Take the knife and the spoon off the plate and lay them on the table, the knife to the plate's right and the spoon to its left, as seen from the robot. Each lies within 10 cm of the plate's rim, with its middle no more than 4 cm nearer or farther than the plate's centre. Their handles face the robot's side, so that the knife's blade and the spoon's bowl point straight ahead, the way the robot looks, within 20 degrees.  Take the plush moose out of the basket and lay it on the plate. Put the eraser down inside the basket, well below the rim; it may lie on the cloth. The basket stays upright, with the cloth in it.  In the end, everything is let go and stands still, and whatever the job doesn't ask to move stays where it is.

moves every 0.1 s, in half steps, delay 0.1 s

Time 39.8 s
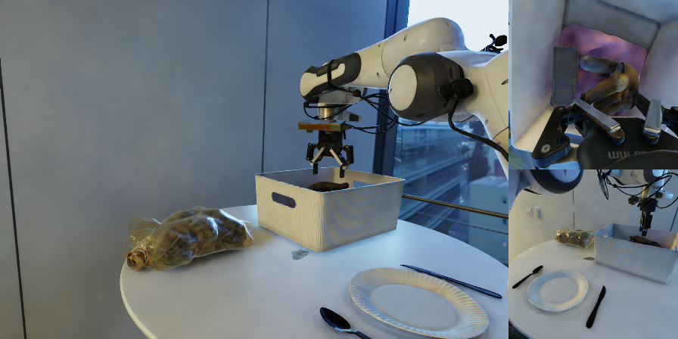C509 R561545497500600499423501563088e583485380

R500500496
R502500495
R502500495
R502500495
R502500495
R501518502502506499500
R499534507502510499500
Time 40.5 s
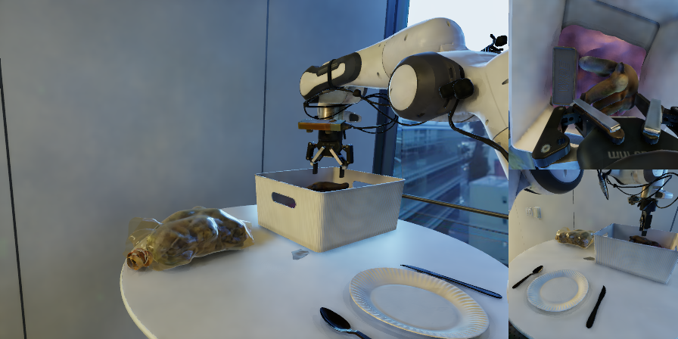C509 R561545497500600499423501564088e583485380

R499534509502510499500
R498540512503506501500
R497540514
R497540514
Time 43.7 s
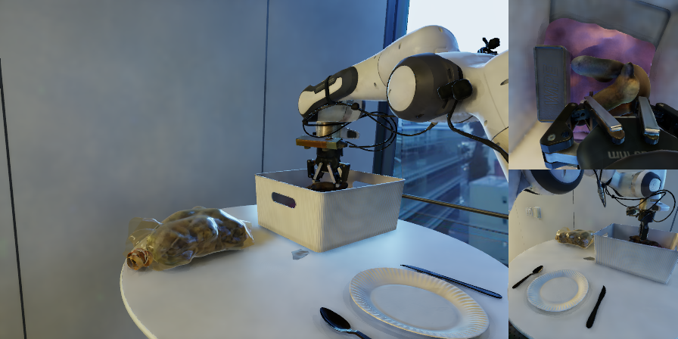C509 R561557498500600500426500567062e583485380

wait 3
R502476499
R502452499
R506412478
R506380458
R513374417501500502490
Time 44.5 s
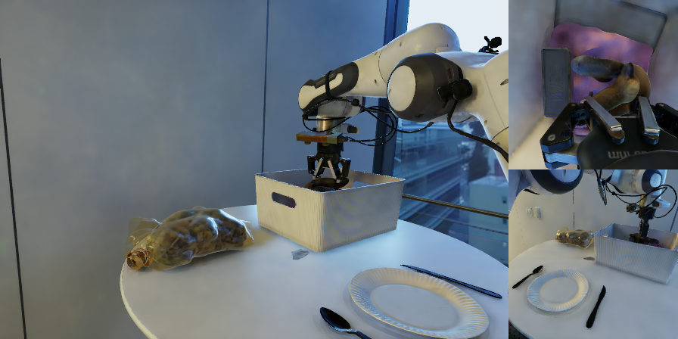C509 R561550496500600499426501567062e583483377

R517376380499498503490
R523398347
R526422324496498502490
R528440308496498502490
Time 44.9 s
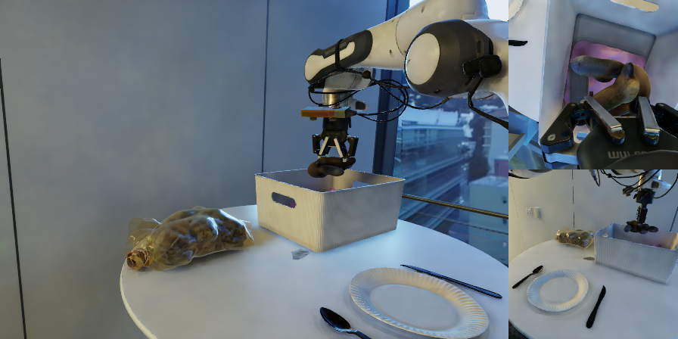C509 R563533482499600498426500567062e586473365

R528452302496496502490
R528458297496496502490
R528462297
R529482299498496501490
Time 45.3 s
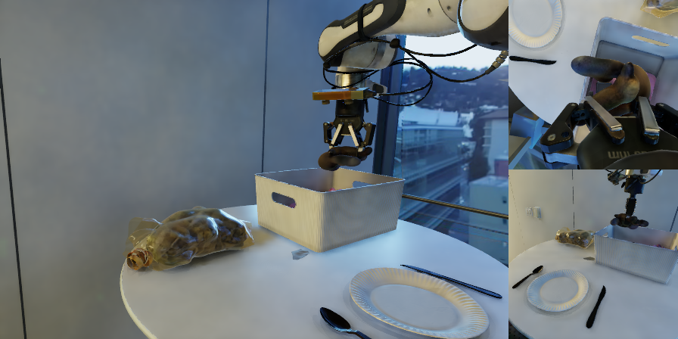C509 R566525458497600495425502566062e592463344

R528502302499496503490
R526540309
R523568317501496502490
R521592327
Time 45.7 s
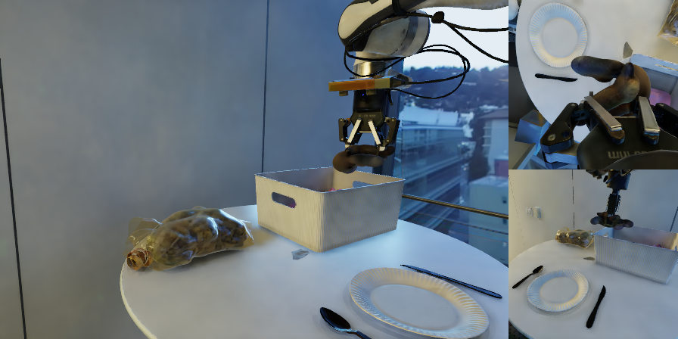C509 R570526432496599490424503565062e599459323

R518604336504496500490
R517608343507496501490
R518608347507498501490
R518608352510498502490
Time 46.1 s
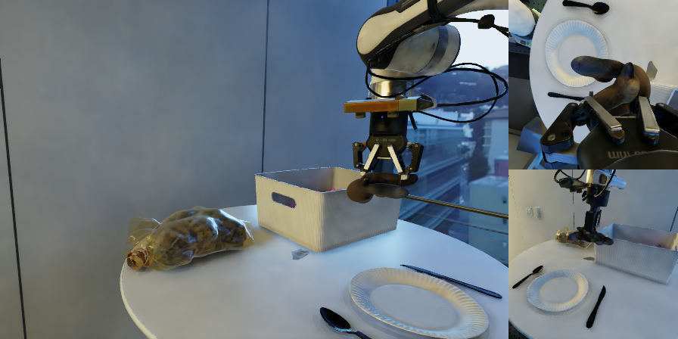C509 R572540410495599486423505564062e605461304

R517608354510498502490
R514610368512498502490
R513610380512498504490
R509606407514500503490
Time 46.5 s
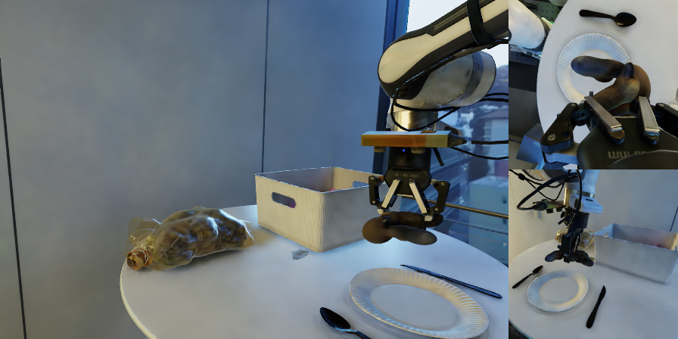C509 R575556390494598483422506563062e611467288

R506600432514500503490
R503582460513500501490
R500568480512500502490
R500550496511500500490
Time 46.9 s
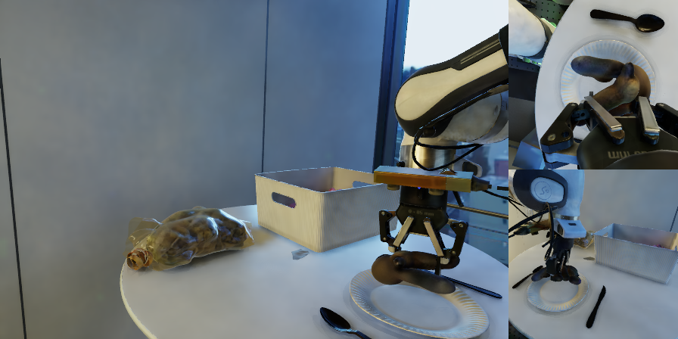C509 R575569381493599485422504563062e614472280

R499538503511500500490
R500522506509500501490
R500514506508500499490
R500508506508500499490
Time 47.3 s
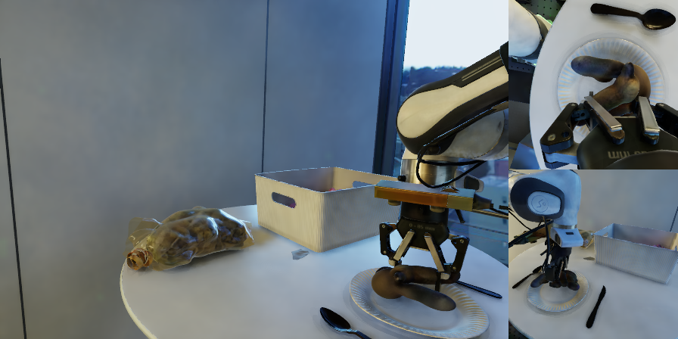C509 R575572380493599486422504563062e614472279

R501506508508500499490
R501506508508500499526
R501506508508500499526
R502506506506500500526
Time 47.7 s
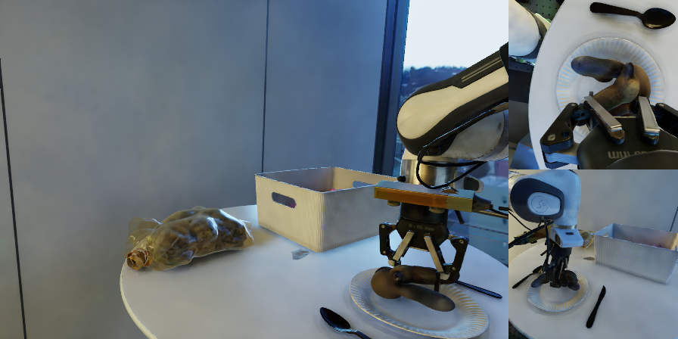C509 R575573381493599487422503563068e614472279

R503504503504500500519
R504502500504502500510
hold
hold
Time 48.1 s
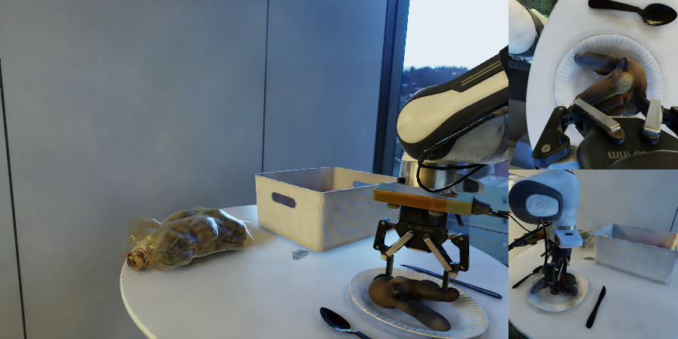C509 R576573381494599489422502563088e613473278

hold
hold
hold
hold
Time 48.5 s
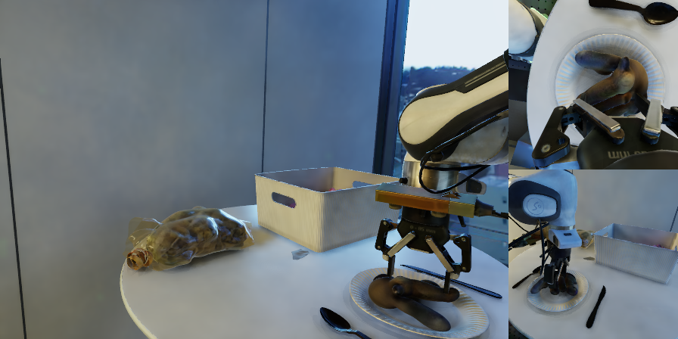C509 R576573381494599490423501563088e613474277

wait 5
R498478501
R498456501
R498416494
R496382486
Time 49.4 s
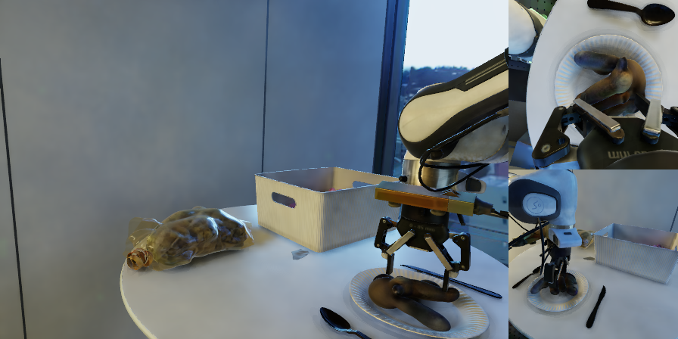C509 R575570381493599490423501563088e613475275

R494364476
R493360468
R493376464
R493394462
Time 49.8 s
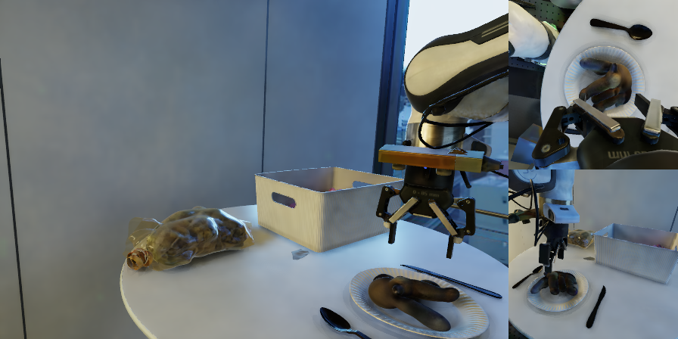C509 R574553379492599491422500562088e614478271

R494416466
R496434469495504498500
R497456477495504498500
R499470483495504498500
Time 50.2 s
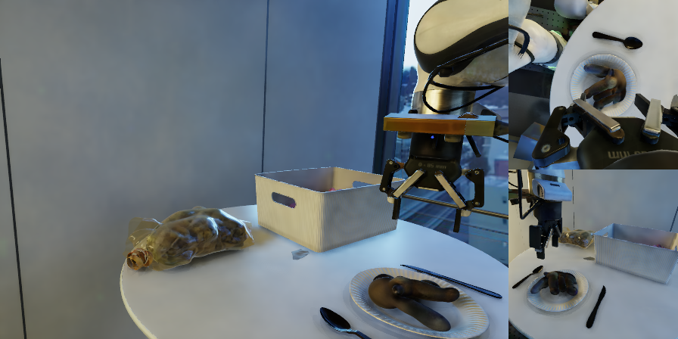C509 R573543376492599492422499562088e615481268

R499480487494502496500
R499484487494502496500
R499486487495504498500
R500486489495504498500
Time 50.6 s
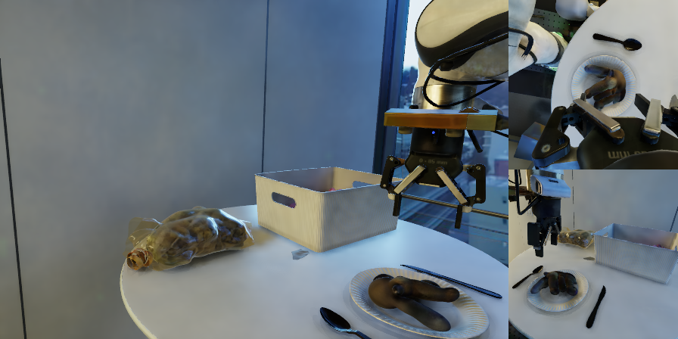C509 R573542375493599491422500562088e615481268

R499486492
R500490496
R499494498
hold
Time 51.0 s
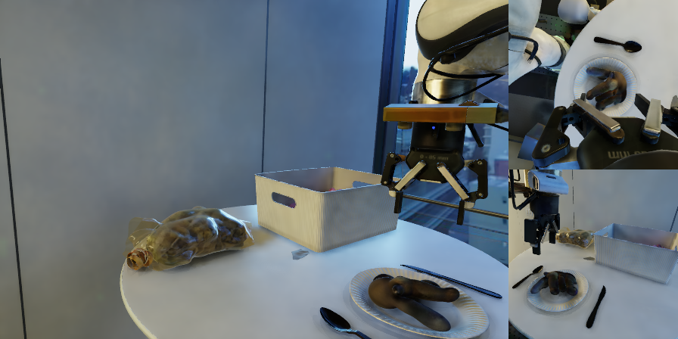C509 R573540374493599490422501563088e616481268

R503502503
R503504503
R503502503
R503502503
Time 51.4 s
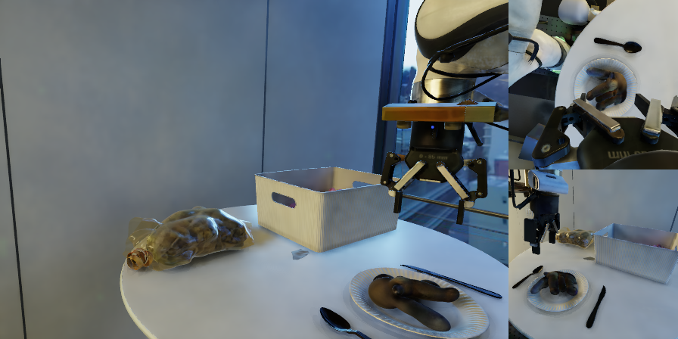C509 R573541374493599489423502563088e616481268

hold
hold
hold
hold
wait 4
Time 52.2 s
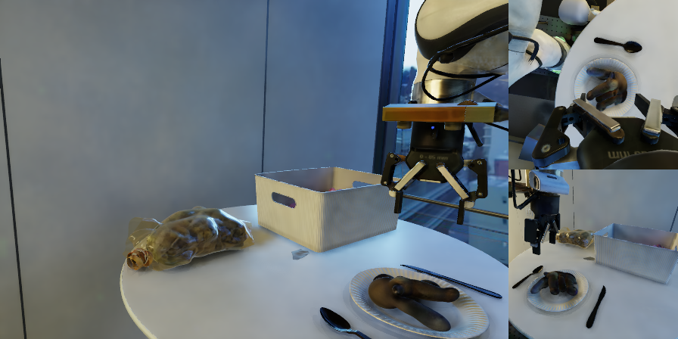C509 R573541374493599489423502563088e616481269

hold
hold
hold
hold
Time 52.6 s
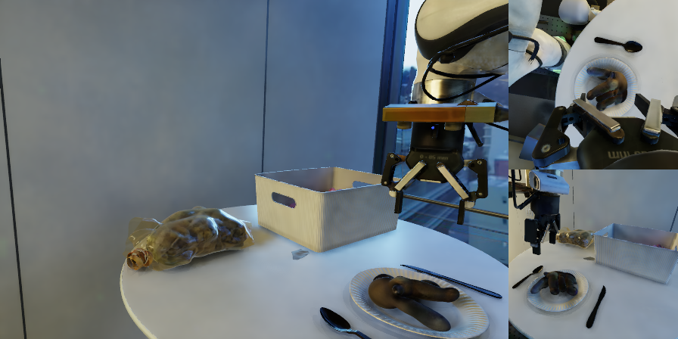C509 R573541374493599489423502563088e616481269

hold
hold
hold
hold
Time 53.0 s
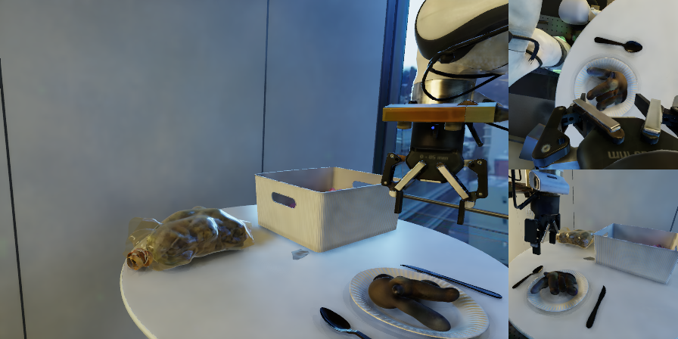C509 R573541374493599489423502563088e616481269

done
